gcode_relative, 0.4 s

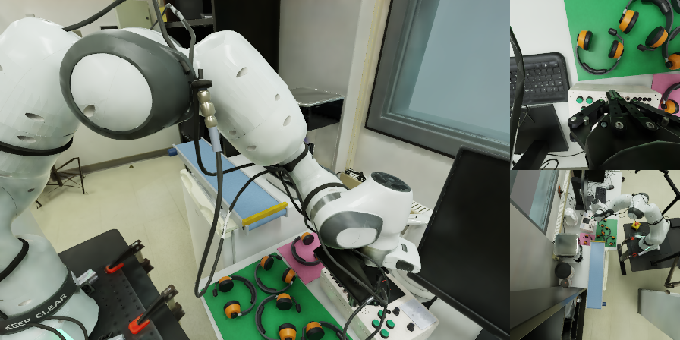R 530 -393 116, -1 -2 -100, 30 95 -2, 0. Camera 106 -503 697, 59 64 -50, 73 -68 -1

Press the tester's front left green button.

G91 G1 X13.7 Y-39.2 Z-11.5 A-0.1 B-0.2 C-0.6 S0.0
